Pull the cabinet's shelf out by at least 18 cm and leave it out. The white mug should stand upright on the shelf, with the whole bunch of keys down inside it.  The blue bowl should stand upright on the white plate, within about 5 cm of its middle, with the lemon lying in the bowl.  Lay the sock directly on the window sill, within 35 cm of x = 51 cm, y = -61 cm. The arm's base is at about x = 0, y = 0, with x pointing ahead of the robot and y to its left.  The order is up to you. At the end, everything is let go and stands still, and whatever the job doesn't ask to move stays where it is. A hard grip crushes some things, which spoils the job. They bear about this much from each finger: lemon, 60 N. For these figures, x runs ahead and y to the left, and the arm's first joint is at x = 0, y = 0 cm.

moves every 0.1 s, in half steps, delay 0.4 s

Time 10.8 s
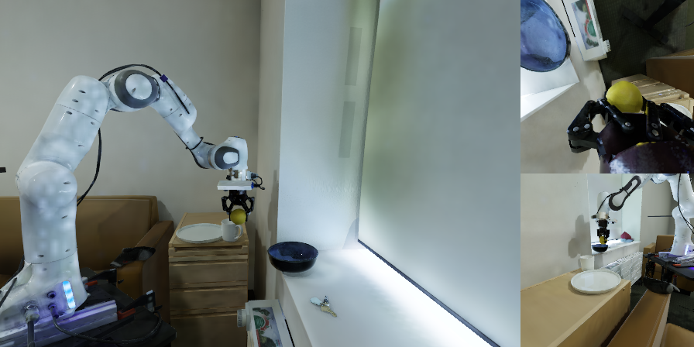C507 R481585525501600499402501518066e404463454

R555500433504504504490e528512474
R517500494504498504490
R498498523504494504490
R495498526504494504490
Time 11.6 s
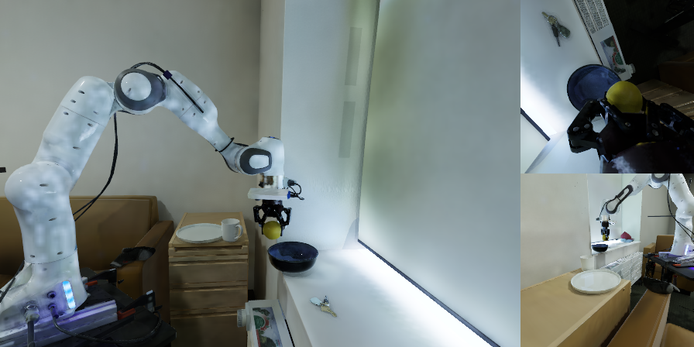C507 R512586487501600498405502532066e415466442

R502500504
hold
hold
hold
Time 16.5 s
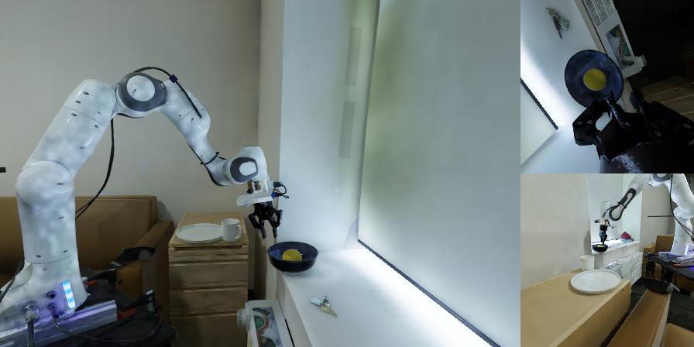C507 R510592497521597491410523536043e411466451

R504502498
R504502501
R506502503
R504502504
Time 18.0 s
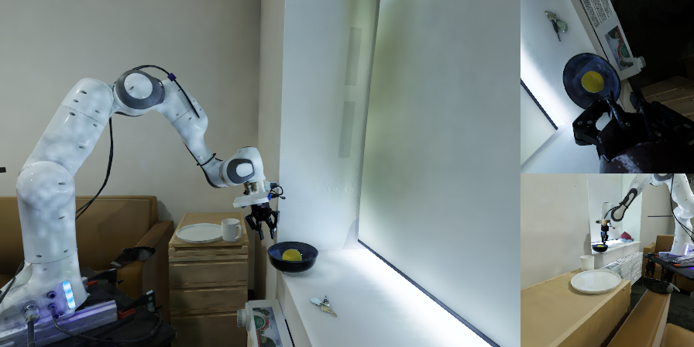C507 R508594496522597491410524536043e410466452

R521528504
R516514504500502500460
R511508503500502500460
R510504501500502500461
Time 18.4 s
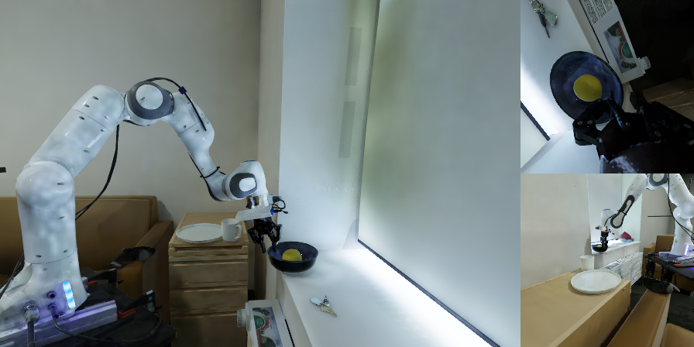C507 R510605495522597491410524536043e415472455

R507504498500502500470
R504504498500502500479
R504502498500502500488
R503502497500502500490
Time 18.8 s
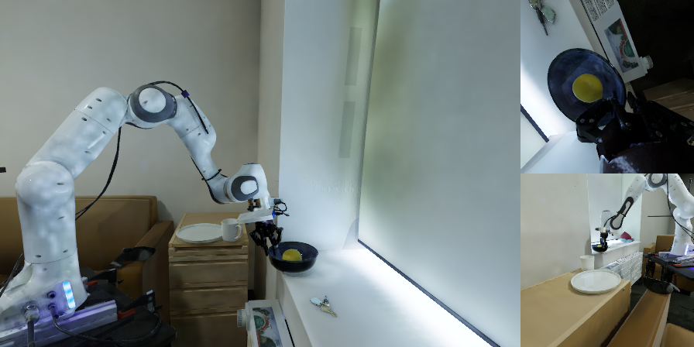C507 R512608496522597490410524536025e416474456

R503500497500502500490
R503488497500500500490
R503476497
R486456489
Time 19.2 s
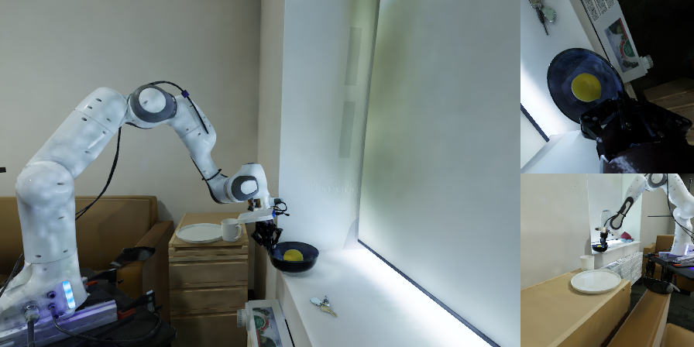C507 R512608496522597491410524536010e416474456

R466436481
R433416469
R405398457
R387388448
R407406456
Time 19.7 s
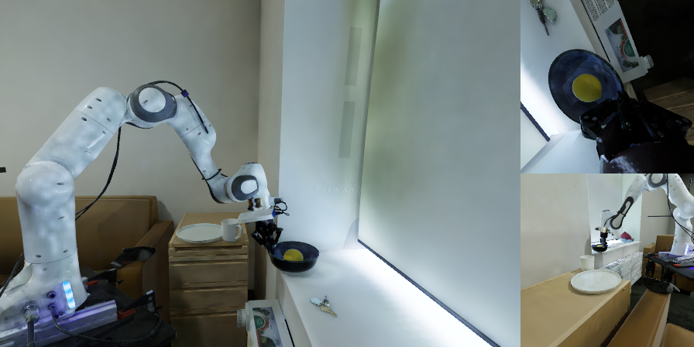C507 R512607495523597491410524536009e416473455

R401406453
R397408449
R387402445
R378396442
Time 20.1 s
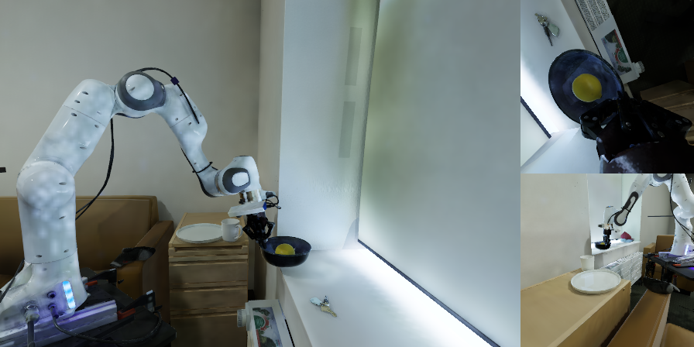C507 R504600493522597490410524536009e410466452

R373392443
R403410454
R435432466
R465452478
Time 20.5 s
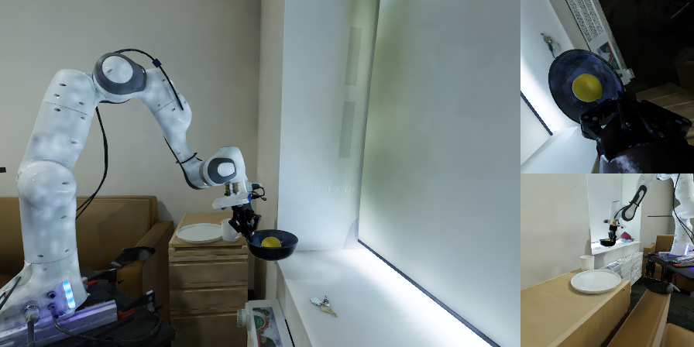C507 R492592487522597490410524536009e400456445

R485466486
R495472490
R498472493
R500472494
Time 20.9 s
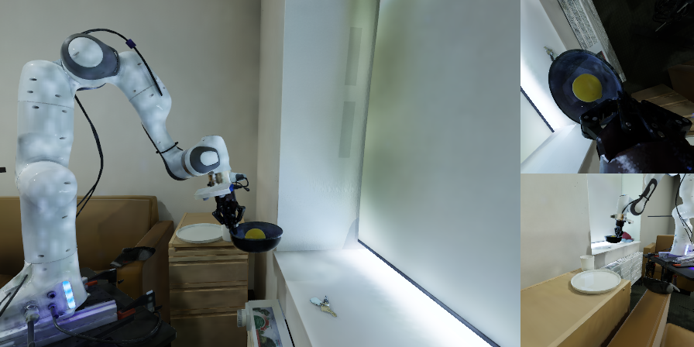C507 R477582481522597491410524536009e387448433

R498476496
R499486499
R499496499
hold
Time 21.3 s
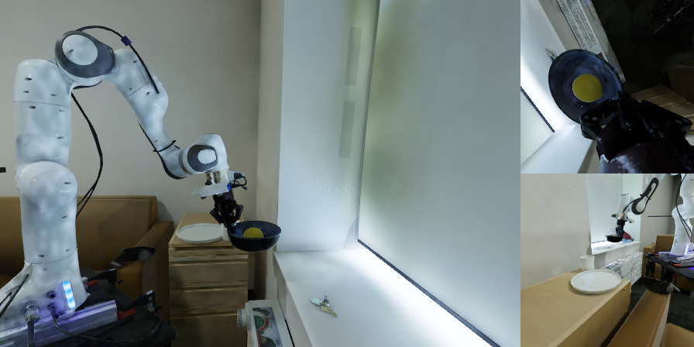C507 R476581480522597491410524536009e386447432

R500506500
R501506501
R503504503
R503504503
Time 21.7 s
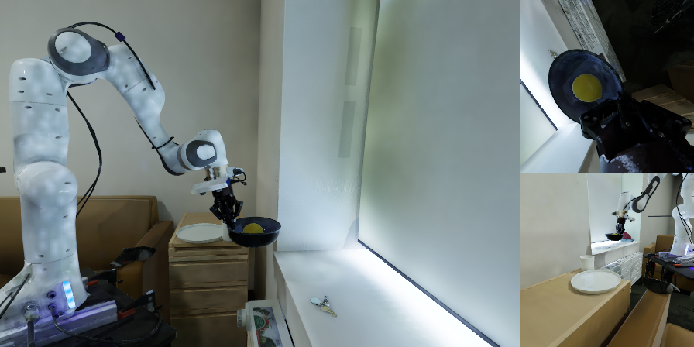C507 R476577480523597491410525536009e384446429

R503504503
R503504503
R503504503
R503504503
R501502534500494500491e507504515
R487502615499476499491e517512546
R452502736497450497491e524526591
R459502715497454497491e522526587
R405510801496436499491e519542625
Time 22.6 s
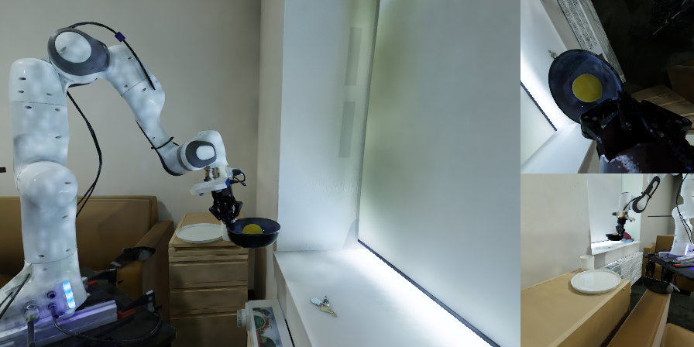C507 R475578480522597491410524536009e384447430

R429514711494456500491e515534597
R359524780496440502491e502550626
R394520699494456503491e503542596
R309528760496438504491e481556622
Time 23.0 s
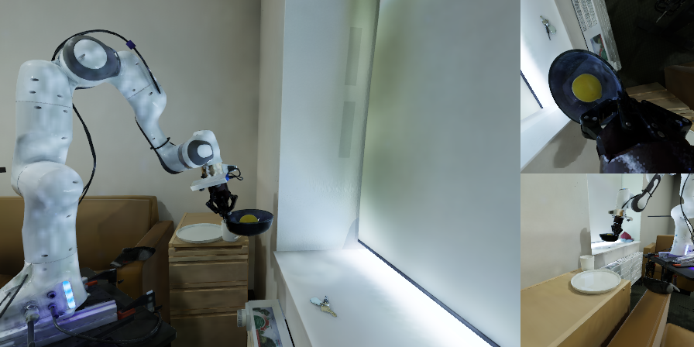C507 R468577506526596495405527518009e384448438

R358524685496456504491e485546591
R288530715497444506491e466558606
R350524647497460506491e477546577
R317528649496456507491e465550580
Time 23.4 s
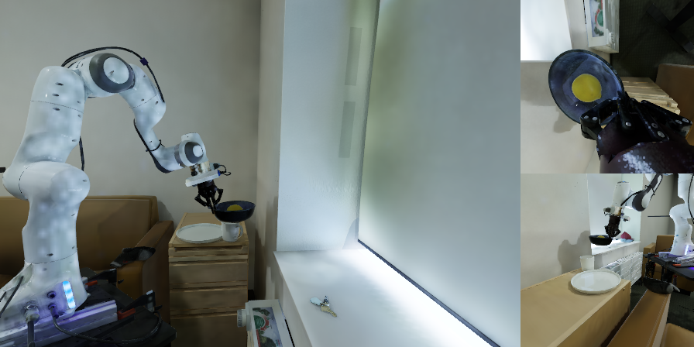C507 R448579541528596502404528491009e383453452

R346524616496464507491e469544567
R399518580496476507491e481534549
R450512547497486506491
R495506520496494504491
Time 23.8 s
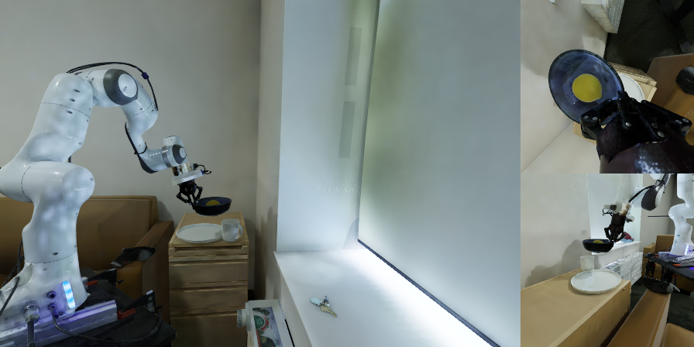C507 R422581567526596508409528470009e379458463

R514502508
R513502504
R507502504
R504502504
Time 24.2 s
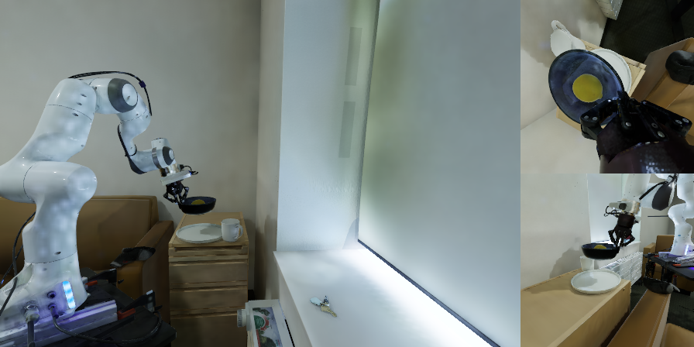C507 R401584581523597512413526457009e374463471

R499504504
R497502503
R496502502
hold
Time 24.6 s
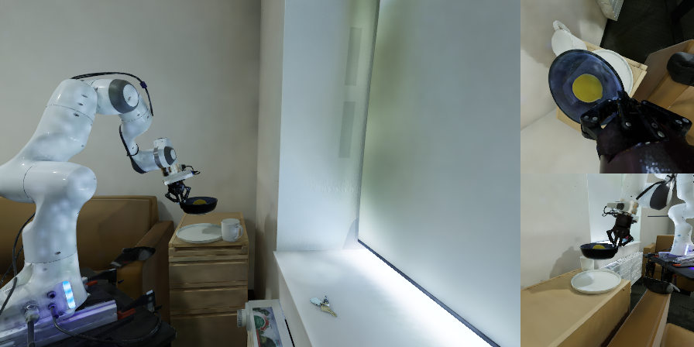C507 R403584581523597511413525457009e375464471

hold
hold
hold
hold
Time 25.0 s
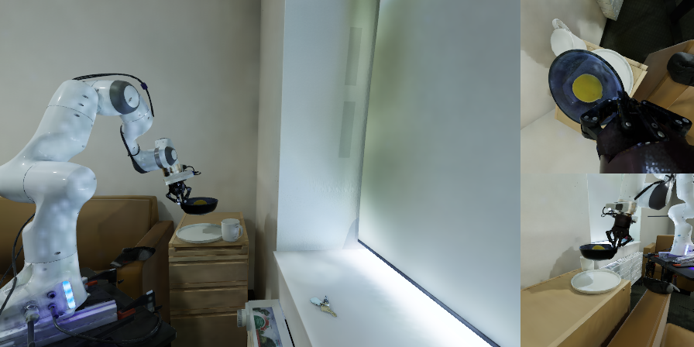C507 R403585582522597510414524456009e375464472

hold
R503526508
R506554520
R505562524
R506582531
R507592537
R508580535507500498491
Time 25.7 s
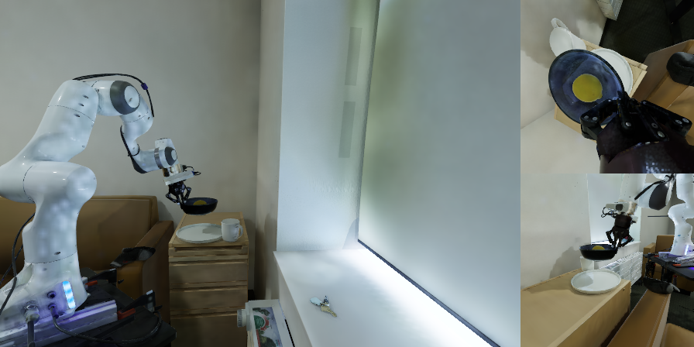C507 R403586582521597510413524456009e376465473

R508586532507500498491
R511590527507502496491
R511576524507502496491
R509564520507502496491
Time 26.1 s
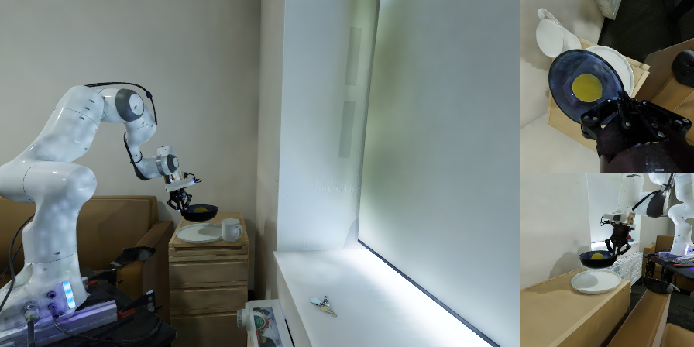C507 R403594583521598508413522455009e377470477

R509550517507500496491
R509536517506500494491
R509528514507500493491
R509522514507500493491
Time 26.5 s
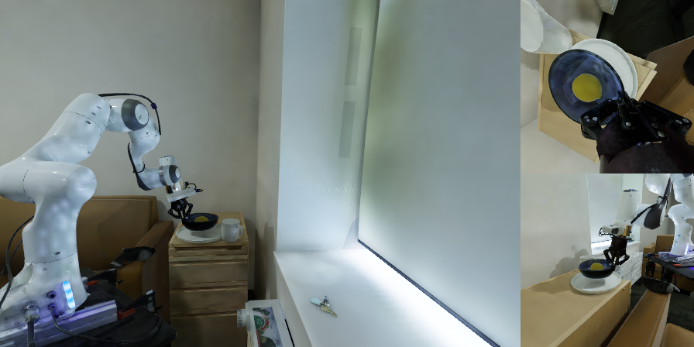C507 R403608585519598508413521455009e378477483

R507524510506500494491
R504522504506500494526
R503518503504500496526
R503516500504502496525
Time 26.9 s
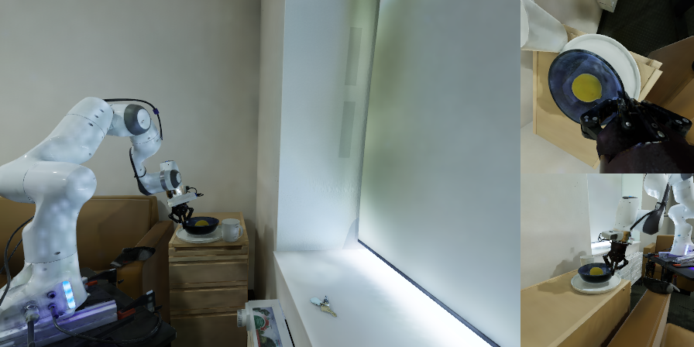C507 R403613586519598508413521455009e378481486

R501516496504502496516
R495502487503502497507
R490484482
R484460476
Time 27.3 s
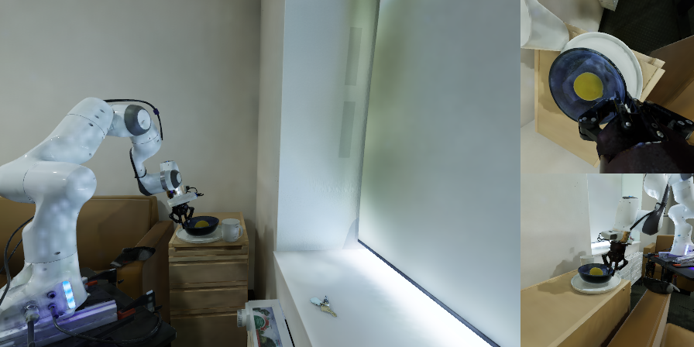C507 R404612587520598509413522455023e378481486

R478442468
R469448434496512504500
R465458403492520512500
R466474391490524513500
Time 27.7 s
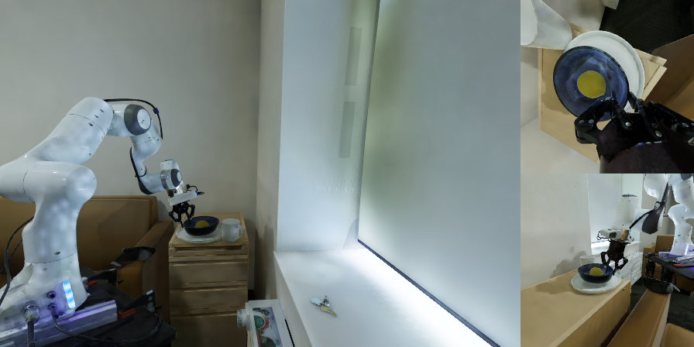C507 R404610589520597511413523456035e378480485

R466498376489526517512
R467516366491528519512
R468526371491528519510
R471546376491528519506
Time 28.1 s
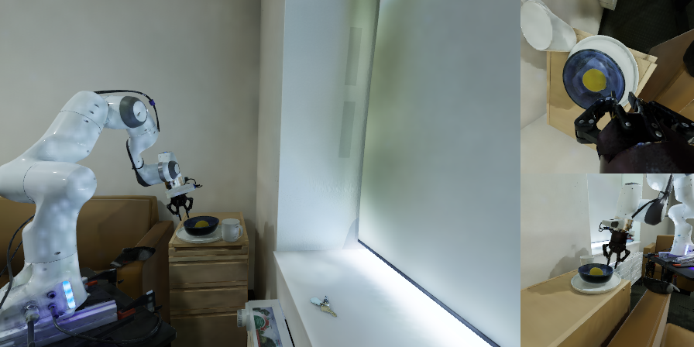C507 R402600587519598511411522459035e377474481

R471562385492530520505
R473568400493528519500
R477584414496526516500
R480594428499522513500
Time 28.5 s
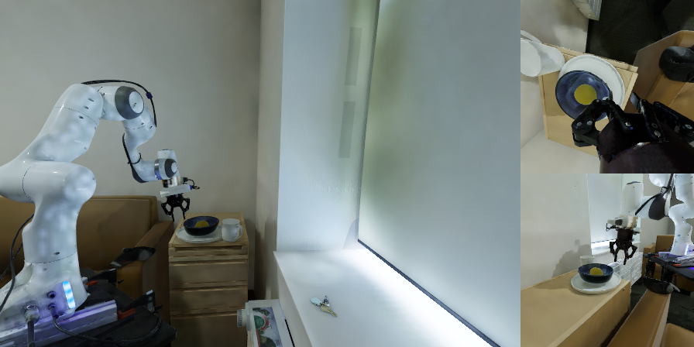C507 R399600574512599505406513469048e378468475

R480596440499520510500
R482606455499514507500
R485606469500510506500
R487602479500508503500
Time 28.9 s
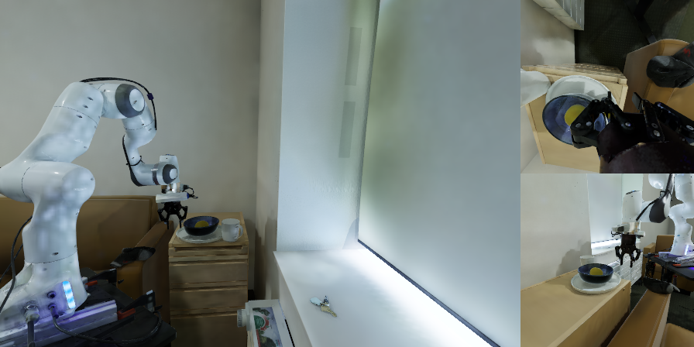C507 R397607563504600500402504480053e380467474

R490590482501506501500
R493578490501506501500
R496568496
R497560497
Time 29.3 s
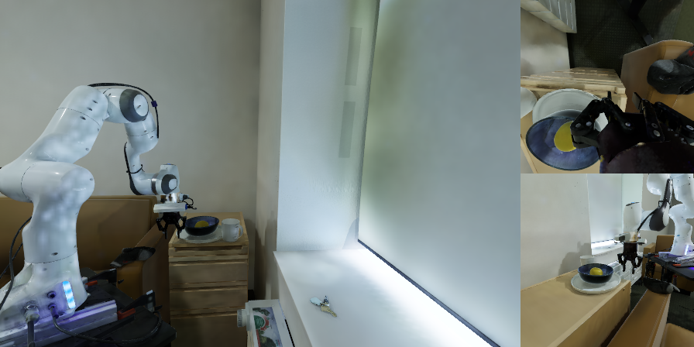C507 R395618558501600499401500485053e381470477

R497554497
R497546494
R496542496
R496540499
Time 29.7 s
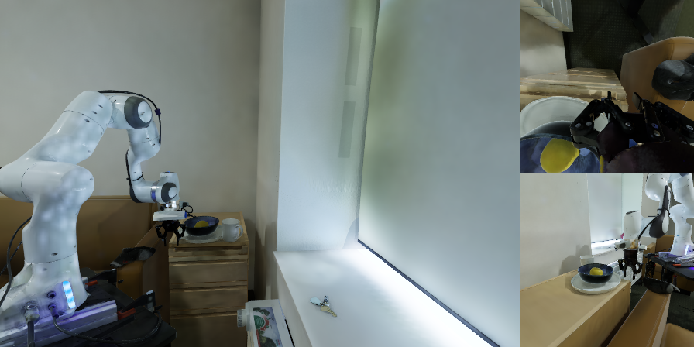C507 R395626558500600499401500485053e382475480

R494542500
R493544502
R494540497
R493536493
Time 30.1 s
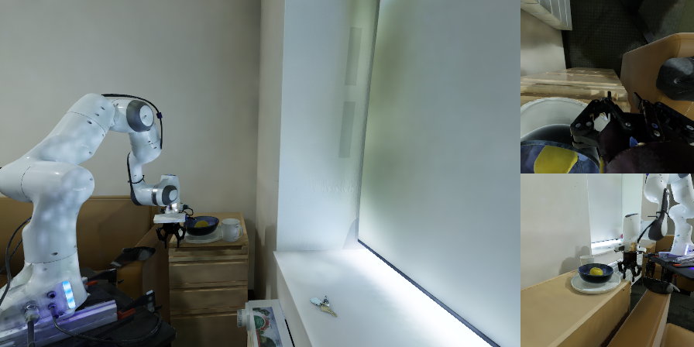C507 R395629559499600499401499485053e383478482

R493532490
R491530489
R493528487
R491528486
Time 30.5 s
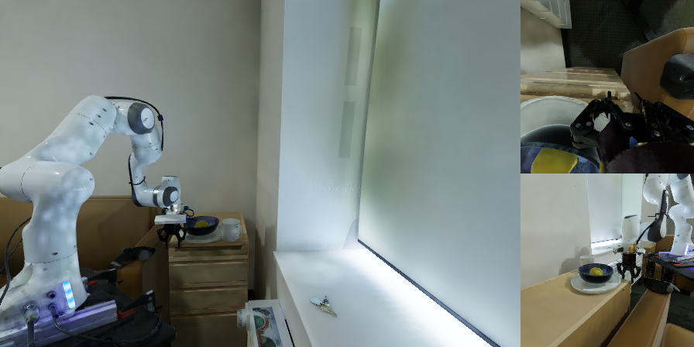C507 R395630561499600500401499485053e383479483

R493526487
R494518489
R500508492
R503504491
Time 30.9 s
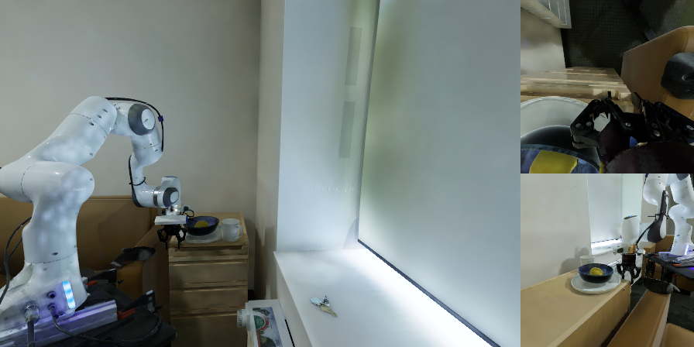C507 R395631561499600500401499486053e383480484

R503504491
R501502493
R500502492
R500502492
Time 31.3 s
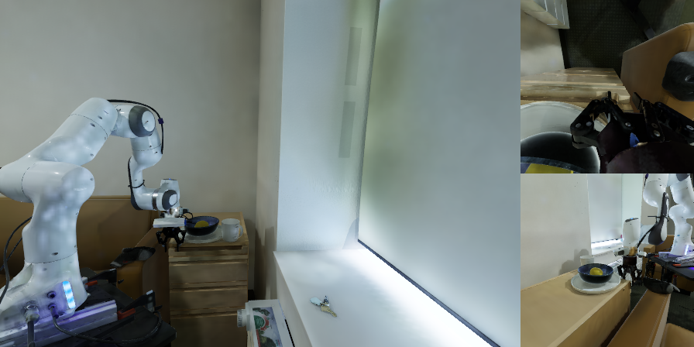C507 R394634560499600500401499488053e383482485

R500502492
R500502492
R500502492
R500502492
R500502492
R500502492499500499460
R500502492499500499460
R497504492497500500460
R493506490499498501460
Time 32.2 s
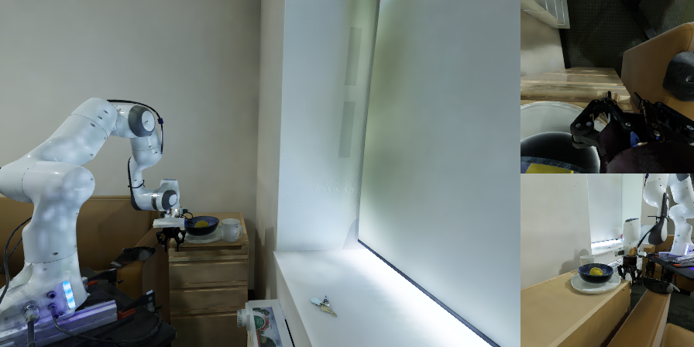C507 R394634560500600500401500488053e383482485

R493506490499500501460
R493506490499500501460
R493506490
R493506490
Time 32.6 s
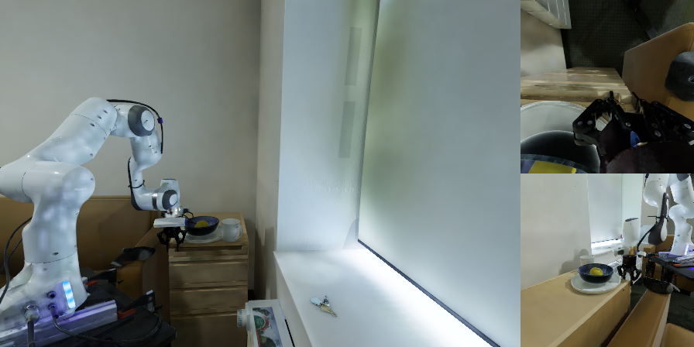C507 R395633560501600501401501488043e382481485

R493506490
R493506490
R494506475
R496506460
R500506431
R503506401
R504506397493498502490
R507506380492498503490
